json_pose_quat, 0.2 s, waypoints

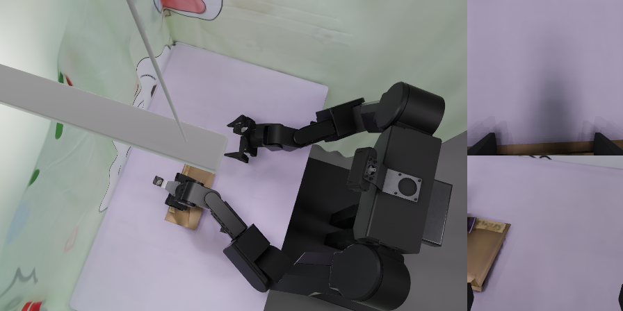R 428 -89 110, 84 18 -51, 21 -98 0, 96. L 556 112 21, 51 -3 -86, -3 -100 2, 62. Camera 299 258 1334, 8 -24 -97, -95 -32 0
{"right": {"position": [0.428, -0.089, 0.110], "rotation": [0.055, -0.863, -0.092, -0.493], "gripper": 0.096}, "left": {"position": [0.556, 0.112, 0.021], "rotation": [0.014, 0.964, -0.012, 0.264], "gripper": 0.062}}

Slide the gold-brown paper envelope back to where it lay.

{"right": {"rotation": [0.058, -0.864, -0.097, -0.491], "gripper": 0.097}, "left": {"position": [0.550, 0.112, 0.024], "rotation": [0.004, 0.966, -0.020, 0.256], "gripper": 0.061}}
